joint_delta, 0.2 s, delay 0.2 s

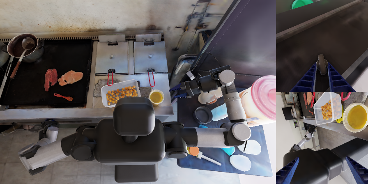R joints 9 -93 -27 -98 -156 92 -75, 251 -256 464, -1 87 -49, -10 -49 -87, 102. L joints 37 76 -16 -90 142 -26 1, 183 681 84, 50 53 -69, 0 79 61, 26. Camera -39 -37 1279, 35 -1 -94, -3 -100 0

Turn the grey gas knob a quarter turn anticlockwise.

R500500500500500500500501 L537498580542466654425496
